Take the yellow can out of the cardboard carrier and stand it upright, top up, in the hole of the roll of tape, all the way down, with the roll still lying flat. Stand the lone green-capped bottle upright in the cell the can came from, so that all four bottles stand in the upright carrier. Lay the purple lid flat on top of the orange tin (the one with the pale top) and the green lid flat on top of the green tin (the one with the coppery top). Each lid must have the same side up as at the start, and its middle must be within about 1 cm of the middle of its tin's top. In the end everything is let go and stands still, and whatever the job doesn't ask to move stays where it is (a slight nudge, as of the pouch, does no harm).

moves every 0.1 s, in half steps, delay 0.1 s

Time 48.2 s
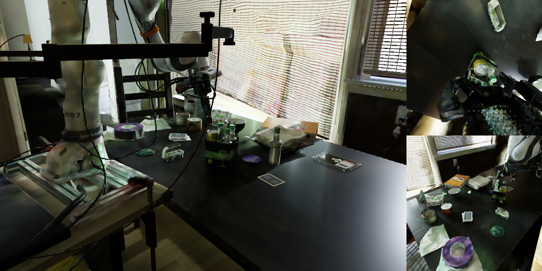C519 R506584546521598503494499600088e417445503

R498510496
R498510496
R499508498
R499504498
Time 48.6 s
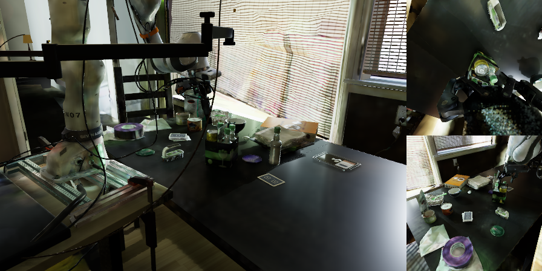C519 R506585546521598502496499600088e417445503

hold
hold
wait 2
R504514503
R510530506498498501500
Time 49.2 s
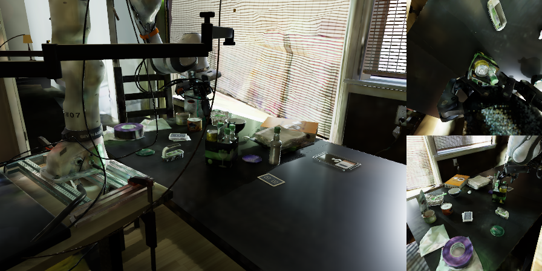C519 R506585546521598501496499600088e418445504

R514550506
R519566506
R522570504
R525568505
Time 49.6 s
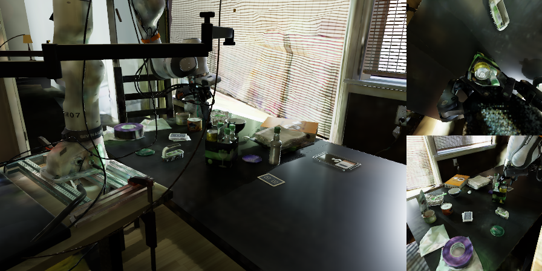C519 R506591546521598501496500600088e422447507

R524554503
R522542502
R517524502
R515512503
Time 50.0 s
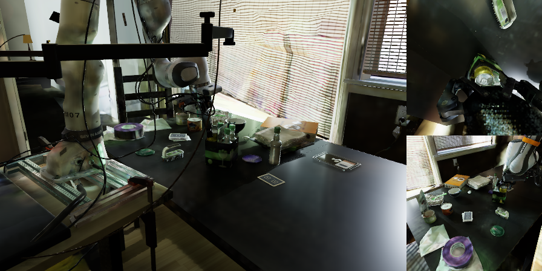C519 R507599546521598501497500600088e428450513

R514504504
R514500504
R513498502
R513498502
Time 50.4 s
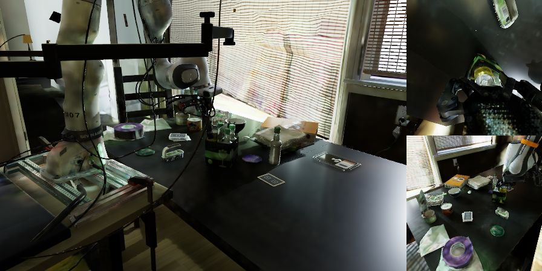C519 R508600546521598501497500600088e429451514

R510500502
R507502501
hold
hold
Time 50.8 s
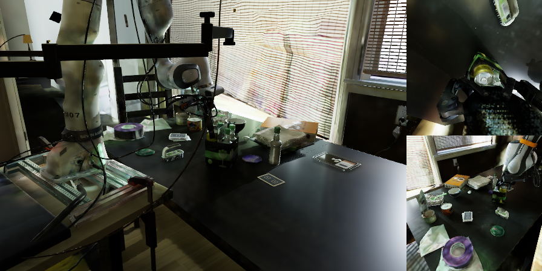C519 R509600546521598501496500600088e430452514

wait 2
R496498497
R496498497
R497498499
hold
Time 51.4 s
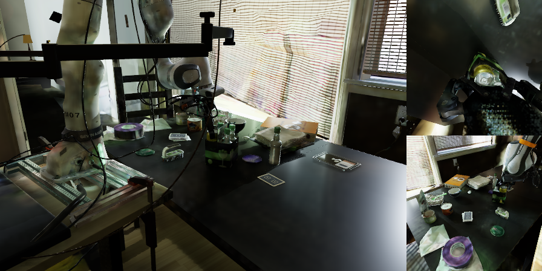C519 R509601546521598501495500600088e430452515

hold
hold
R498496501500500500460
R498496501500500500460
R498496501500500500460
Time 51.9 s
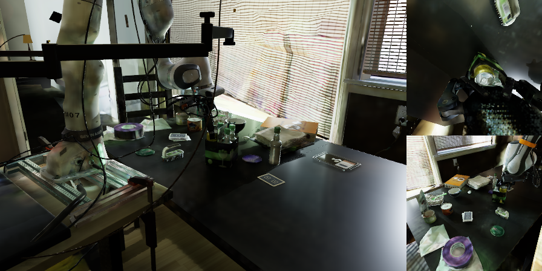C519 R509601546521598501495500600080e430452515

R498494501500500500460
R495478498500500500460
R491462496500500500460
R492436497500500500460
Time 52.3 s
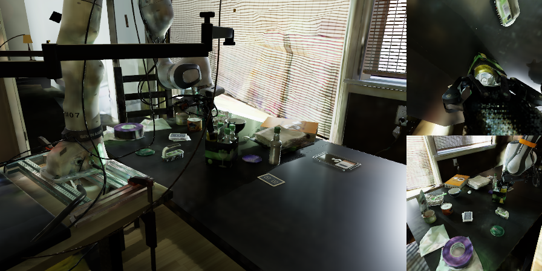C519 R509600546520598500496501600057e429451514

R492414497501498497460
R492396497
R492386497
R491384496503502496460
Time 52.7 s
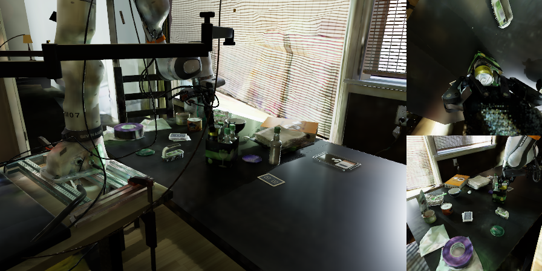C519 R509591546520598500494501600052e423448508

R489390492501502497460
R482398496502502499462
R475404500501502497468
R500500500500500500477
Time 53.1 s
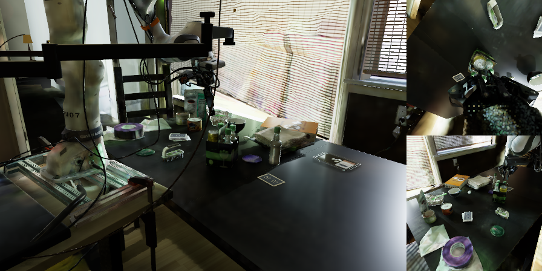C519 R508574546520598501495500600018e413444499

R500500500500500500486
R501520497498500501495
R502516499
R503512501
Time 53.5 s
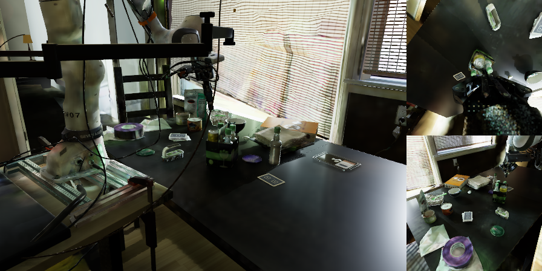C519 R508571546520598501494500600000e410443496

R503512501
R505526502500500500540
R507540501499498498540
R507552501501496497540
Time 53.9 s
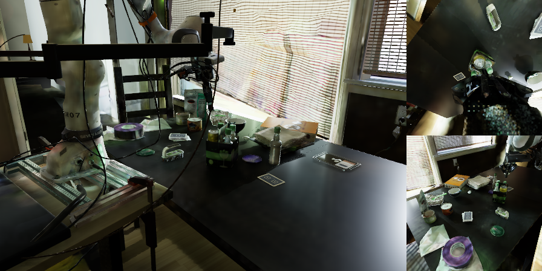C519 R507572546519598501494500600007e410443497

R507560501500494496540
R505562497501496497540
R504562498501496497540
R501552497501498497540
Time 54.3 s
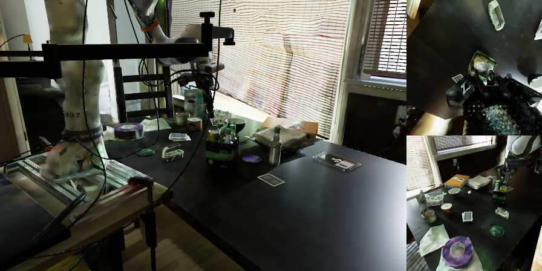C519 R508579545520598501493501600041e415444500

R498544496503498496540
R498528496503498496534
R499516498503498496525
R502506499503500496517
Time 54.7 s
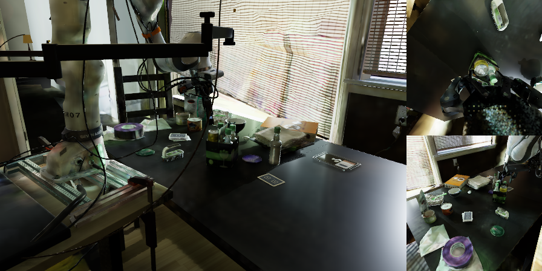C519 R507585545520598500492501600075e418445504

R502504499503500496508
R502502499
hold
hold
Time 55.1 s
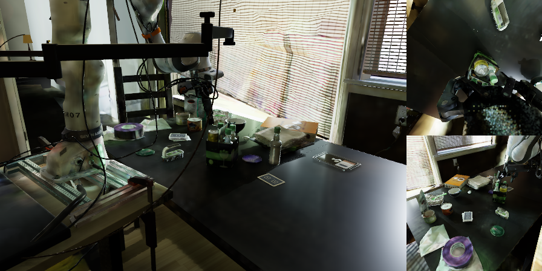C519 R507585545520598501493501600088e418446504

hold
hold
hold
hold
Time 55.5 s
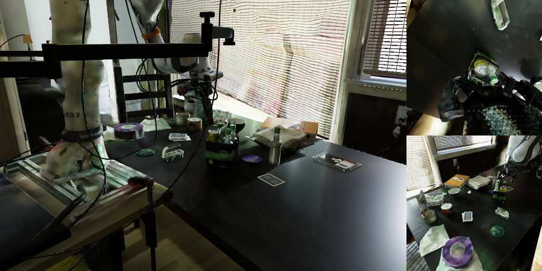C519 R507585545521598502492500600088e418446504

hold
R506518503
R513536502
R517558502
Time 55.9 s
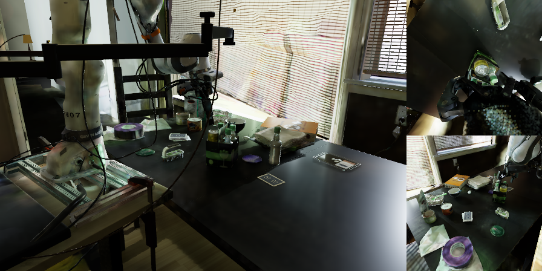C519 R508586545522598502492500600088e419446504

R522574502
R523576501
R524572503
R522558504
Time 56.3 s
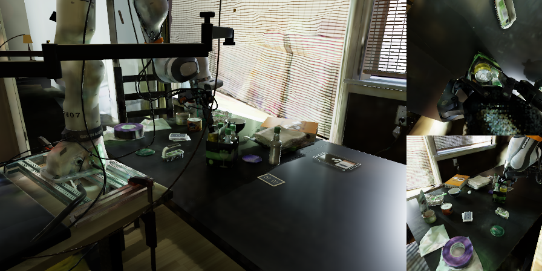C519 R508595544522598502493500600088e425449510

R519544506
R516528505
R514514506
R513506507
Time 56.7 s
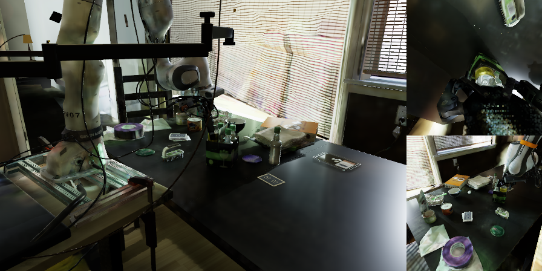C519 R509601544522598501493501600088e430452515

R512502505
R510502506
R510502506
R509502504
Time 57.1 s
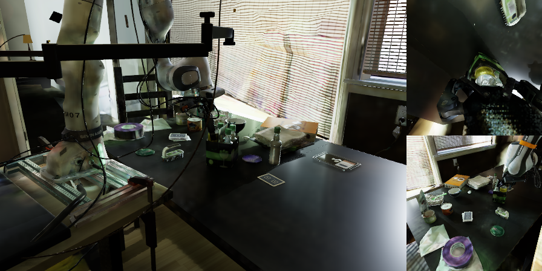C519 R510602544522598501493500600088e431452515

R505502502
hold
hold
hold
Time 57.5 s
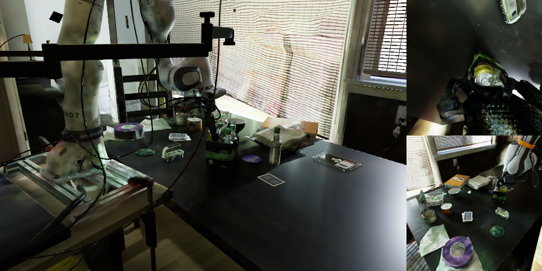C519 R511602545522598502492500600088e432453515

hold
hold
R497500499499500503460
R497498499499500503460
R498498501500500500460
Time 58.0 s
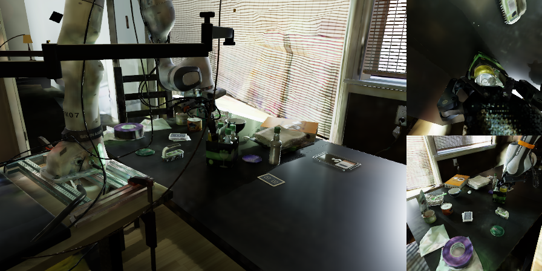C519 R511602545521598502492500600080e432453515

R500498500500500500460
R499498498500500500460
R499498498500500500460
R499498498500500500460
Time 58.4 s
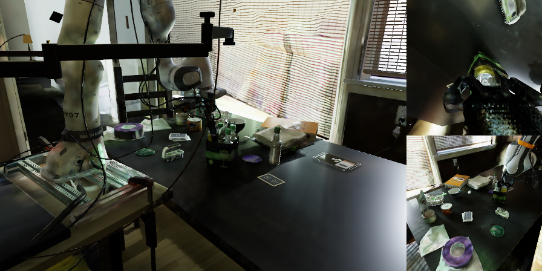C519 R511602545521598501492500600058e432453515

R499498498500500500460
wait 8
R497492499
R496484497
R496478497
R497472499
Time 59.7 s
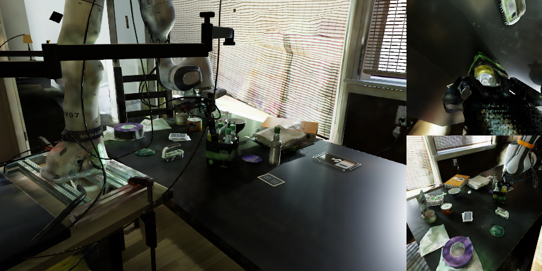C519 R511602545520598501493500600058e431452515

R501466502
R504464503
R504470503
R503478501
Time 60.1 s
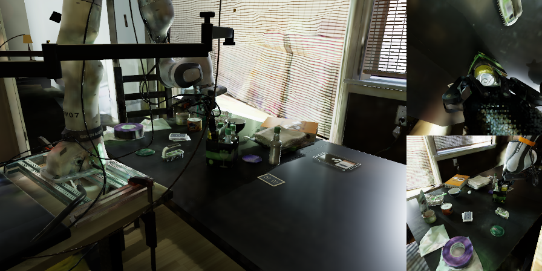C519 R511599545520598501493500600058e430451513

R501484502
R501488502
R500490500
R501490502
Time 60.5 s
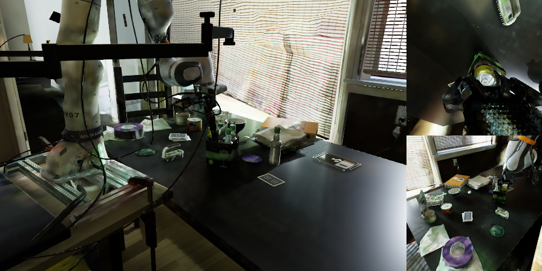C519 R511598545520598501493500600058e429451513

R501490502
R499492503
R499494503
hold
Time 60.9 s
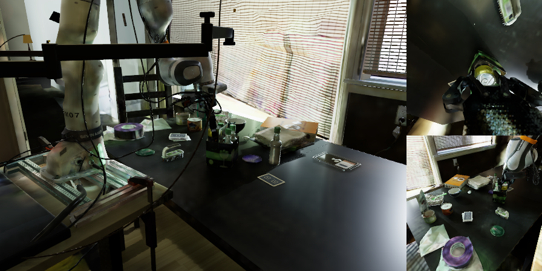C519 R511597545520598501492500600058e428450512

hold
hold
hold
hold
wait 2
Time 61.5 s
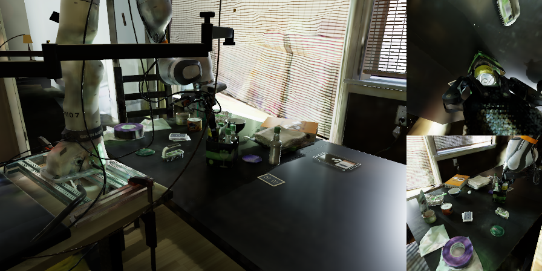C519 R511597545521598501492500600058e428450512

hold
hold
hold
R500488500
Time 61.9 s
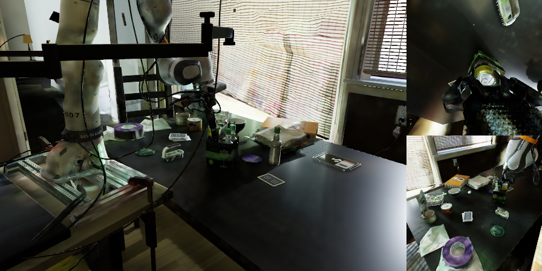C519 R511597545521598501492500600058e428450512

R495474498
R494456497
R491442496
R490432494
R490426494
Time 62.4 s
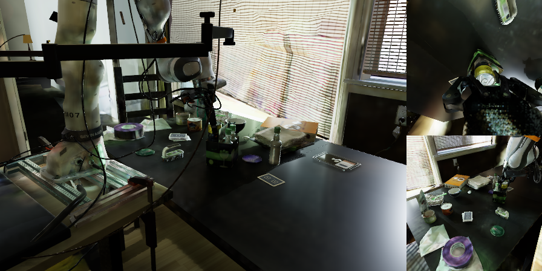C519 R511592545522598502492500600058e425449509

R490426494
R490426494
R490428494
R490430494
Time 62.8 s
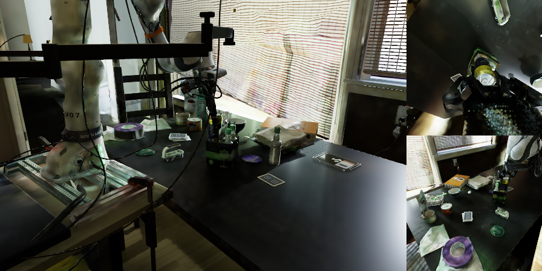C519 R511582545522597502492500600058e418446503

R487432498
R485434501
R480434506
R477434512
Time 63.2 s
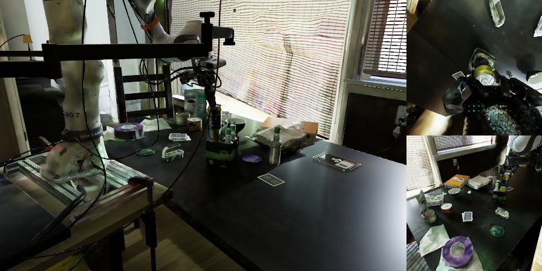C519 R510574545522598502492499600058e412444498

R472434519
R469436528
R449446545
R433456558
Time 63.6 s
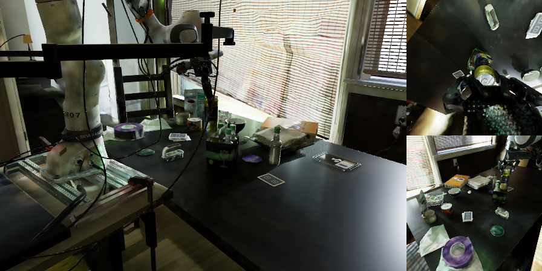C519 R506565548522598503493499600058e406443493

R404478580
R381498592
R364512601
R358518604
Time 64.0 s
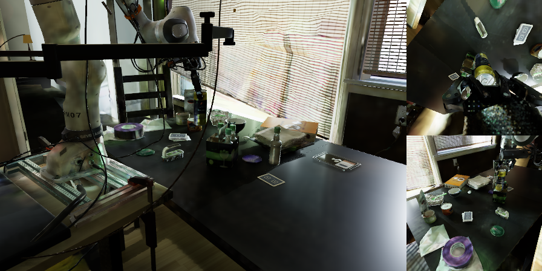C519 R493563561522598503492499600058e401442492

R357520602
R360518603
R362518602
R363518604
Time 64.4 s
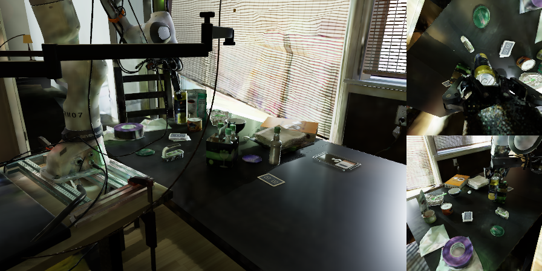C519 R471566578522598503492499600058e398442494

R364522606
R364526610
R365528617495502503490
R366528623495502503490
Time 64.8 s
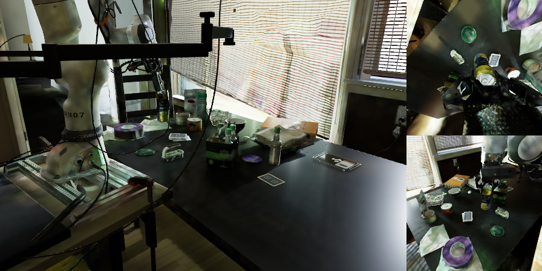C519 R449569593523597504492498600058e397443498

R368530626493502504490
R369530628493502504490
R373530624493502504490
R378530621494502506490
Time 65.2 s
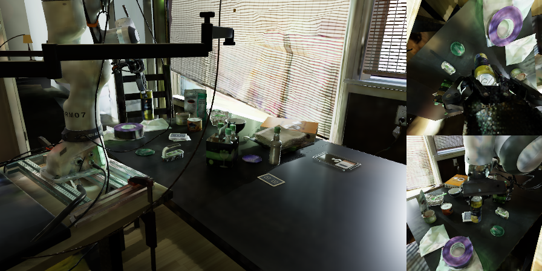C519 R428572609523597504492498600058e399444508

R395528605494502506490
R411526592493502504490
R431522575493502504490
R444520561493502504490
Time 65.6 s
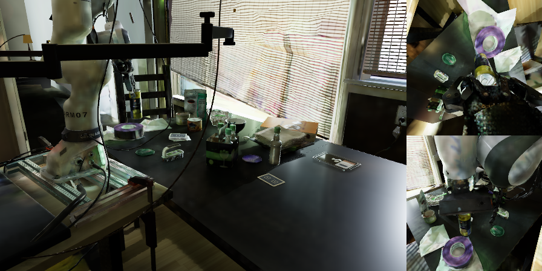C519 R412575622522597504492497600058e402447520

R456518550495502503490
R462518540494500501490
R469520535494500501490
R468524530494500501490
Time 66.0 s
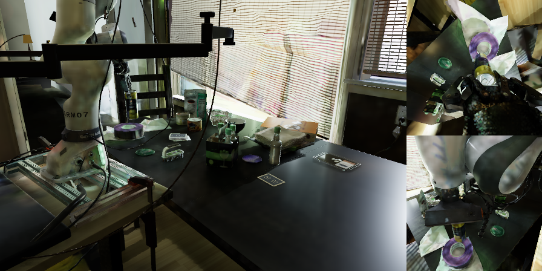C519 R407577629522598504492497600058e403449526

R470528529494502501490
R472530528494502501490
R474538527495502503490
R476544528495500503490
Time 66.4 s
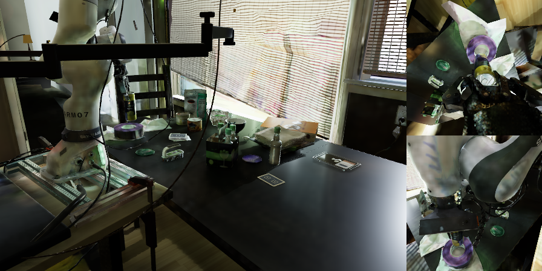C519 R403581632522597504492498600058e404451531

R481546519495500503490
R485546515
R489534513
R490520515
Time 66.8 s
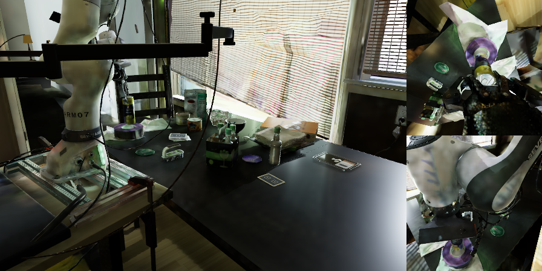C519 R402586632522598503492499600058e405454535

R491510514
R492506515
R491504514
R491506514
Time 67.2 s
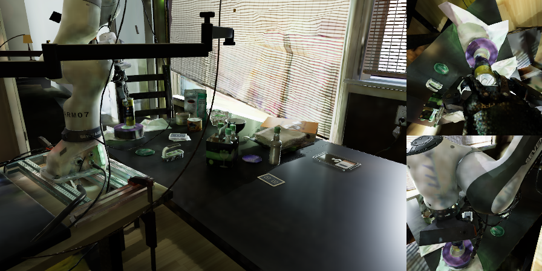C519 R402588632522598502492499600058e405455536

R492506511
R495506507
R497504504
hold
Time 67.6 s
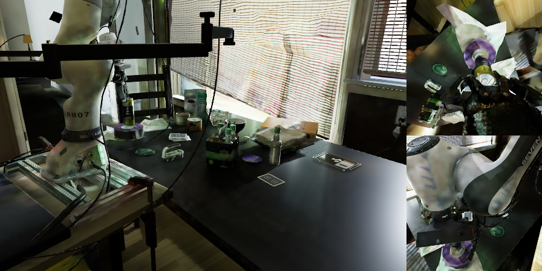C519 R401588634521598503492499600058e406455537

hold
R500498496
R501496493
R499496494
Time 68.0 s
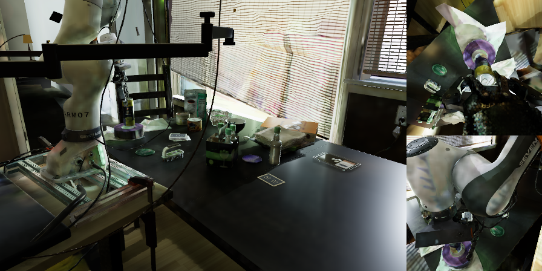C519 R401589635521598502492499600058e406456538

R500496496
R500496496
R500496496
R500496496
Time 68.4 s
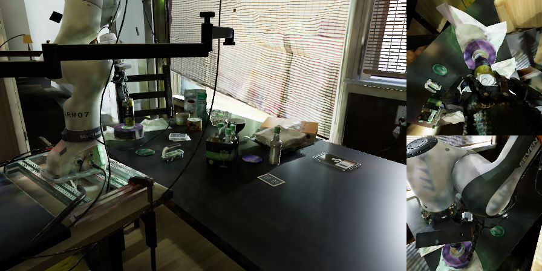C519 R401589634521598502492500600057e406456538

R497504499
R496512502
R498520501
R498528501
R500538504
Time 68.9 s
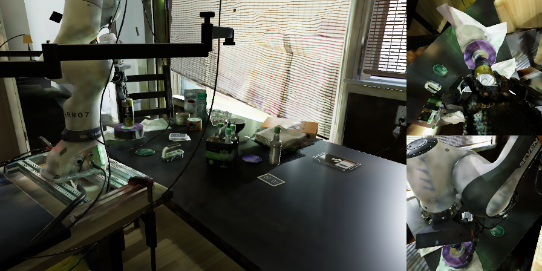C519 R400589634521598501492500600057e406456538

R500544509
R500548513
R500550518
R500550518
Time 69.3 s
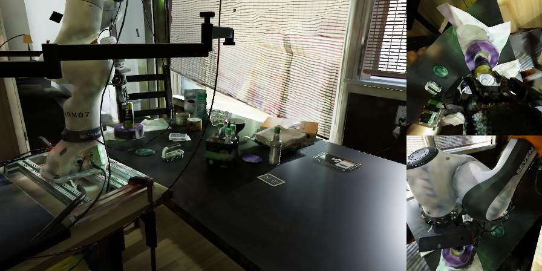C519 R400593633521598500492502600057e406458541

R500552518
R499548514
R498546510
R497534508
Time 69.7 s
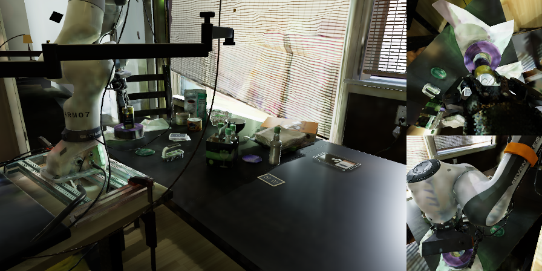C519 R400599633521598499493502600057e407460544

R498524510
R497516511
R498512513
R498510513
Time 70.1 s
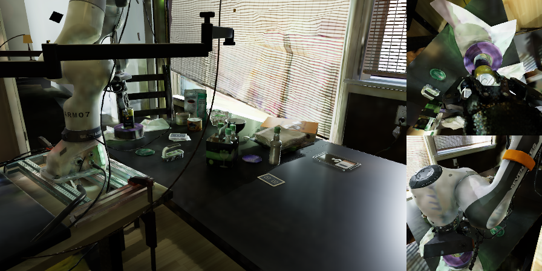C519 R400601633521598499493502600057e407461545

R499512512
R500512509
R500510504
R499506503
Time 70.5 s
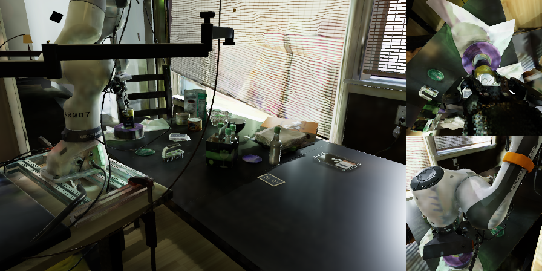C519 R400602634521598501492500600057e407462546

R499504503
R498504501
R498504501
R498504501
R498504501
R498504501
R498504501
R498504501
R498504501
R498504501
R498500501500500500530
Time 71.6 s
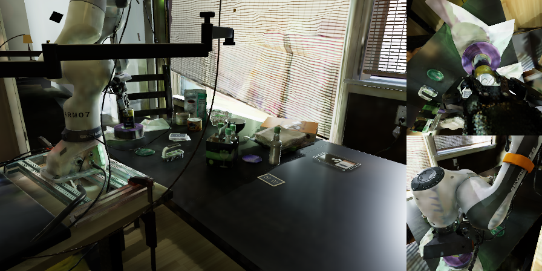C519 R400602634521598502492500600057e407462546

R498498501500500500530
R498496501500500500530
R503496496497500499523
R504476491497500499515
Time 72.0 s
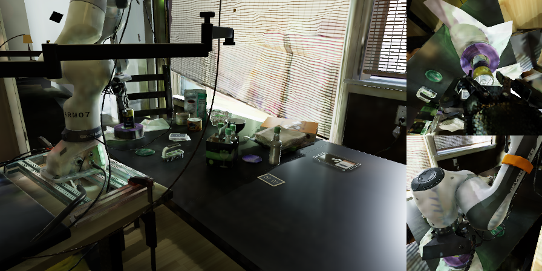C519 R400603635520598503492499600077e407462546

R506456486496500497506
R510424481
R514396475
R539382459494500501500
